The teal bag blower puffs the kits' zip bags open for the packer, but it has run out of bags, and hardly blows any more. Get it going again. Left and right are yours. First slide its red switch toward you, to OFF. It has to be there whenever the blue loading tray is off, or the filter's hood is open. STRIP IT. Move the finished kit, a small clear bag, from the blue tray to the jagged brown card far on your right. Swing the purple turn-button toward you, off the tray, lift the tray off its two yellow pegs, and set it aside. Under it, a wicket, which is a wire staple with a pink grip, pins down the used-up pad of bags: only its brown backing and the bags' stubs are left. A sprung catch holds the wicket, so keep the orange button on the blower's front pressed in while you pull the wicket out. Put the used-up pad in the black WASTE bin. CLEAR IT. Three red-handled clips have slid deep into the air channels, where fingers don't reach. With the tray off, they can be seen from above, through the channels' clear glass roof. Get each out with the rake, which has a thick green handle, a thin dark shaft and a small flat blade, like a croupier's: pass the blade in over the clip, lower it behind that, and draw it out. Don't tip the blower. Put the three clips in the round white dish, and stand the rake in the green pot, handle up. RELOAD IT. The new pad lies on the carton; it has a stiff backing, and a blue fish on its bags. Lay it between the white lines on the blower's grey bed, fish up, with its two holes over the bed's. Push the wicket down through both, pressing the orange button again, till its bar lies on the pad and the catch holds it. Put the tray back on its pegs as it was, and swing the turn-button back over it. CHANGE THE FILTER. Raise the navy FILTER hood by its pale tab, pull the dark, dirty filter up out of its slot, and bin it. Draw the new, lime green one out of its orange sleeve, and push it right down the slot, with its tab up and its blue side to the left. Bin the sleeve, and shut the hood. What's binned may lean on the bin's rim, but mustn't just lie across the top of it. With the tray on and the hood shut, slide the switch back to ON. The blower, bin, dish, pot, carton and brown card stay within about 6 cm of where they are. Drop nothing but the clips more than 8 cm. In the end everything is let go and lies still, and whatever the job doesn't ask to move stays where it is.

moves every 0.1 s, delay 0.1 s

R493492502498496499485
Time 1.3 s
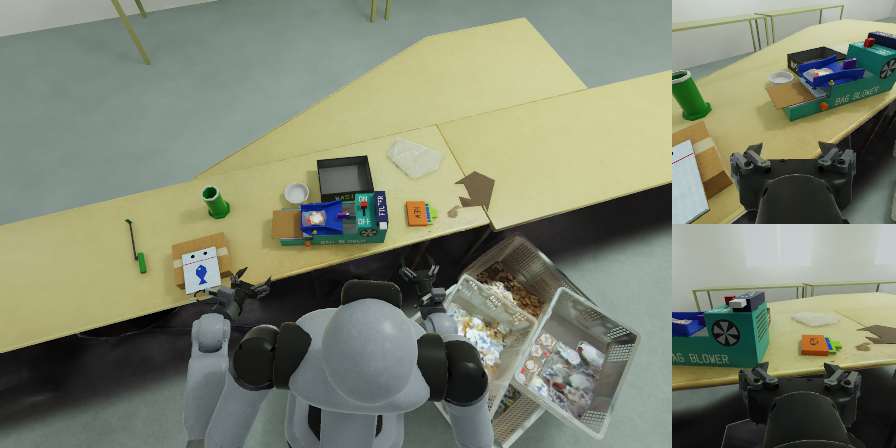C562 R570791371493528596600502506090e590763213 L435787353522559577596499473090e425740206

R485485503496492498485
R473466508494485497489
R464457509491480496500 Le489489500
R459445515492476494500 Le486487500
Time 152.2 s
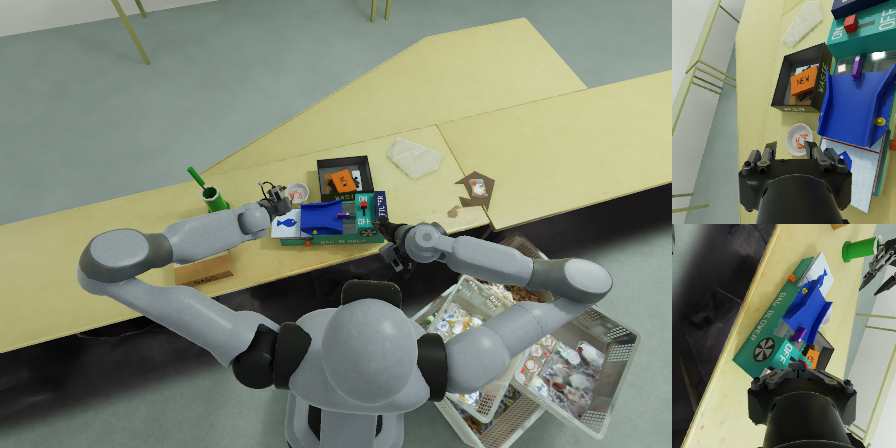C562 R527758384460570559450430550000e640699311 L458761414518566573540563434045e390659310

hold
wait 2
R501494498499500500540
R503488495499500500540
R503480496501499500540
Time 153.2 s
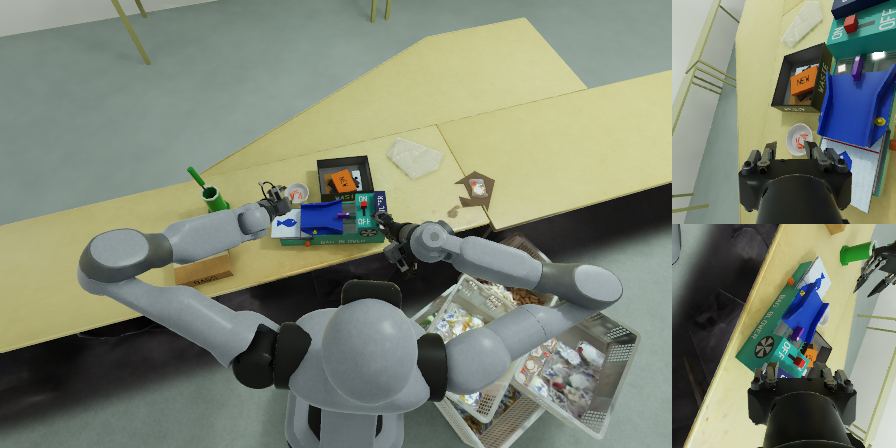C562 R530750380460572557449431551059e642696308 L458761414518566573540563434045e390659310

R500493501
R499498501
R499498501
R500498501
R500498501
R499498501
hold
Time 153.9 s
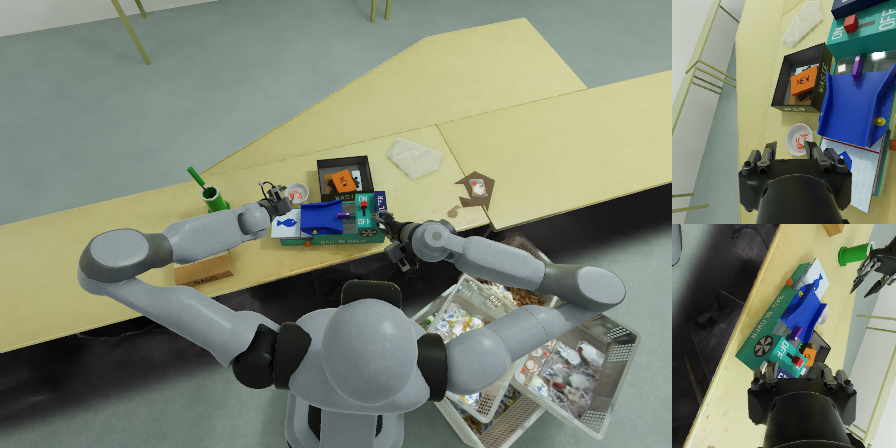C562 R530749380460571558449430551059e642695307 L458761414518566573540563434045e390659310

hold
hold
hold
hold
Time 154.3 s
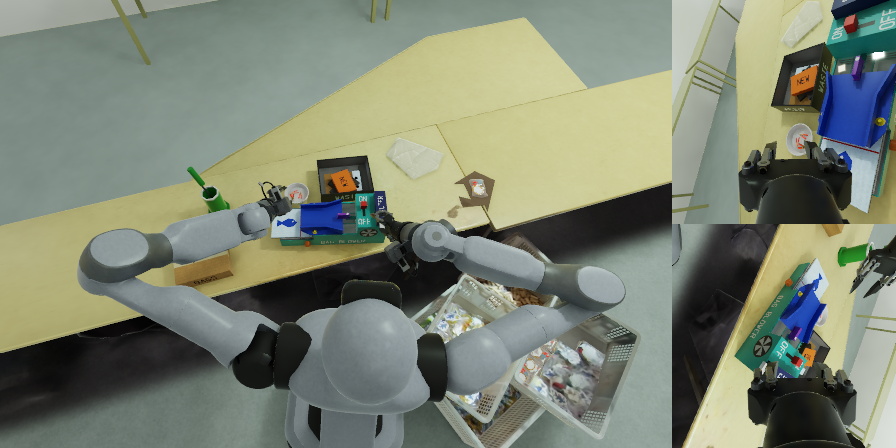C562 R530749380460571558449430551059e642695307 L458761414518566573540563434045e390659310

hold
hold
hold
hold
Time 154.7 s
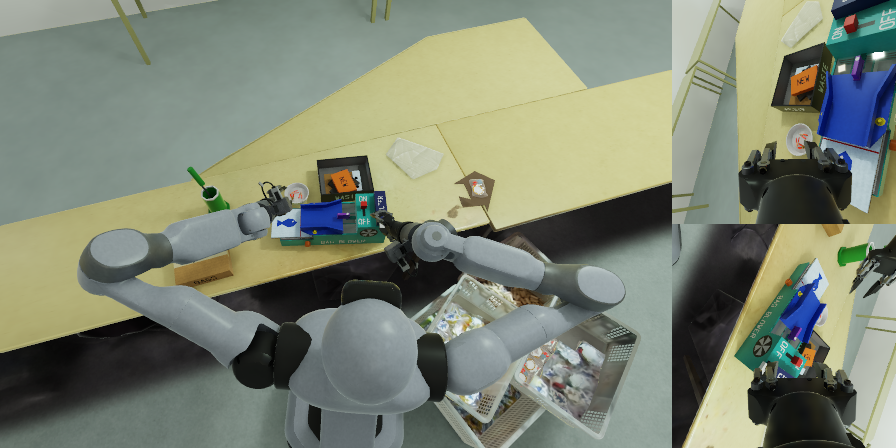C562 R530749380460571558449430551059e642695307 L458761414518566573540563434045e390659310

hold
hold
hold
hold
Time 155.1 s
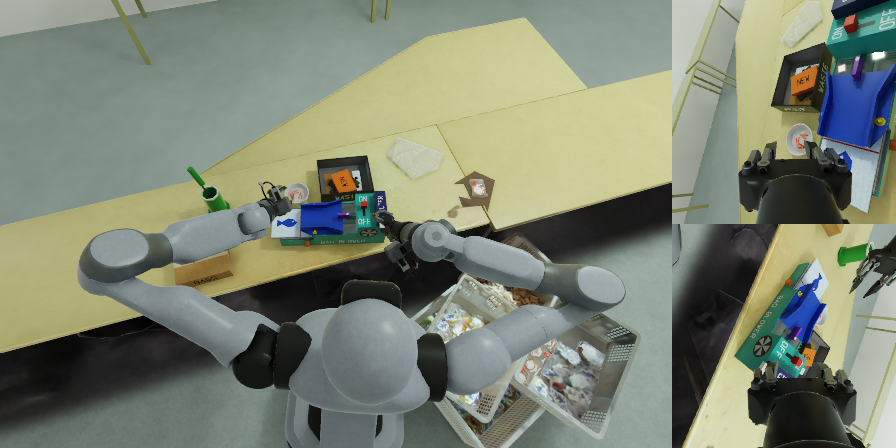C562 R530749380460571558449430551059e642695307 L458761414518566573540563434045e390659310

done
